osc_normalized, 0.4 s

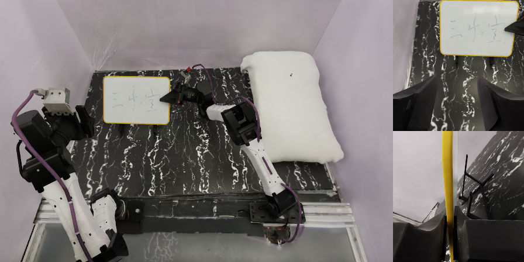R 467 151 122, 17 98 11, 56 -1 -83, 6. L 206 342 344, 94 1 -35, 1 -100 0, 53. Camera -187 -30 926, 51 3 -86, 1 -100 -3

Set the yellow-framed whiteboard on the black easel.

[0.000, 0.001, -0.003, -0.001, 0.008, 0.007, 1.00, 0.000, 0.000, 0.000, 0.000, 0.000, 0.000, -0.20]
